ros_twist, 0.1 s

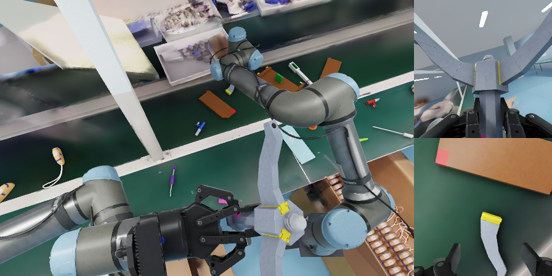R 764 -87 36, -1 1 -100, 49 87 0, 87. L -27 -36 634, 14 -98 14, -94 -17 -29, 32. Camera -80 39 1008, 46 1 -89, -1 -100 -2

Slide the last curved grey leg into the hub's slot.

right_twist: {linear: {x: -0.002, y: -0.002, z: -0.052}, angular: {x: 0.00, y: 0.00, z: 0.00}}
right_gripper: {position: 0.053}
left_twist: {linear: {x: 0.000, y: 0.000, z: 0.000}, angular: {x: 0.00, y: 0.00, z: 0.00}}
left_gripper: {position: 0.000}
